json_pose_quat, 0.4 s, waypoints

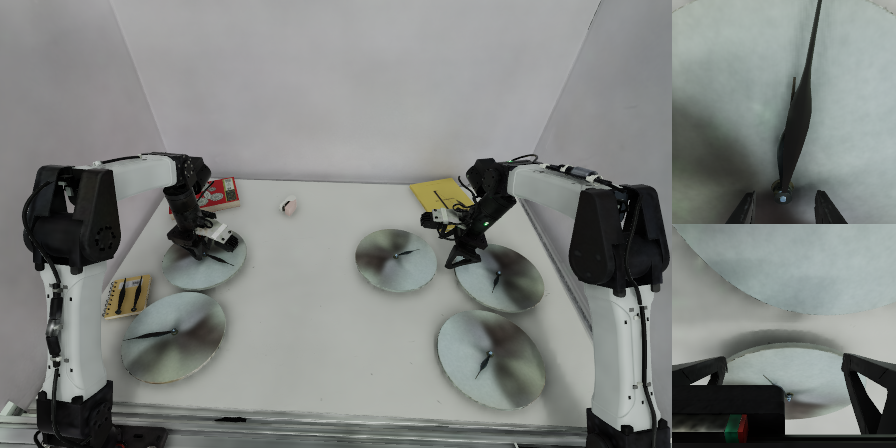R 441 -240 64, 1 40 -92, -100 5 1, 96. L 422 364 47, -1 -2 -100, -95 30 1, 37. Camera -148 9 691, 73 3 -69, 5 -100 1
{"right": {"position": [0.441, -0.240, 0.064], "rotation": [0.145, -0.673, 0.711, 0.144], "gripper": 0.096}, "left": {"position": [0.422, 0.364, 0.047], "rotation": [0.010, 0.591, -0.806, 0.003], "gripper": 0.037}}

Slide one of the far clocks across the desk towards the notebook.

{"right": {"position": [0.439, -0.235, 0.024], "rotation": [0.147, -0.672, 0.711, 0.148]}, "left": {"position": [0.420, 0.365, 0.071], "rotation": [0.008, 0.596, -0.803, 0.000], "gripper": 0.038}}
